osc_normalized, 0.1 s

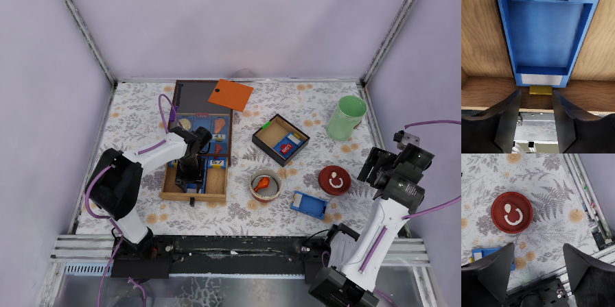R 175 -409 216, 63 -29 -72, -42 -91 0, 64. L 197 159 64, -5 3 -100, -2 -100 -3, 41. Camera -174 -3 966, 49 3 -87, 1 -100 -2

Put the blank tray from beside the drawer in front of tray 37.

[0.000, 0.000, 0.000, 0.000, 0.000, 0.000, -0.48, -0.002, 0.005, -0.016, 0.004, 0.006, 0.003, -0.04]
